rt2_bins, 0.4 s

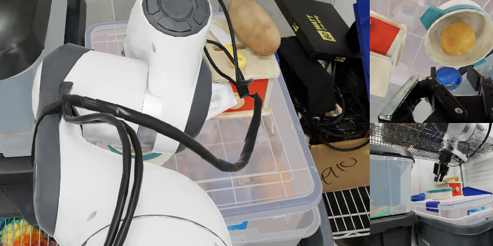R 709 33 367, 44 16 -88, -46 88 -7, 55. Camera 146 -5 1009, 61 -4 -79, -6 -100 0

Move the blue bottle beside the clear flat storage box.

0 159 157 126 119 131 177 95
